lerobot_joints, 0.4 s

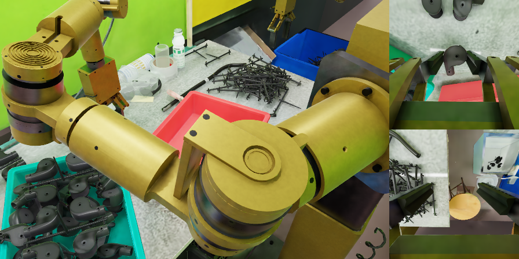R joints -35 37 74 -96 67 135 34, 424 -459 83, -2 1 -100, 2 -100 -1, 91. L joints -14 65 17 -68 -106 85 -61, 526 283 59, 0 -4 -100, 10 -99 4, 47. Camera -78 635 670, 48 -56 -67, -76 -65 1
{"right_j1.pos": -35.0, "right_j2.pos": 37.4, "right_j3.pos": 74.2, "right_j4.pos": -95.8, "right_j5.pos": 66.9, "right_j6.pos": 135.1, "right_j7.pos": 34.0, "right_grip.pos": 100, "left_j1.pos": -14.4, "left_j2.pos": 64.9, "left_j3.pos": 16.8, "left_j4.pos": -67.6, "left_j5.pos": -106.4, "left_j6.pos": 84.7, "left_j7.pos": -61.0, "left_grip.pos": 52}

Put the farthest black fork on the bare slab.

{"right_j1.pos": -35.0, "right_j2.pos": 37.4, "right_j3.pos": 74.2, "right_j4.pos": -95.8, "right_j5.pos": 66.9, "right_j6.pos": 135.1, "right_j7.pos": 34.0, "right_grip.pos": 100, "left_j1.pos": -11.2, "left_j2.pos": 60.7, "left_j3.pos": 19.2, "left_j4.pos": -64.8, "left_j5.pos": -104.0, "left_j6.pos": 82.5, "left_j7.pos": -56.0, "left_grip.pos": 2}
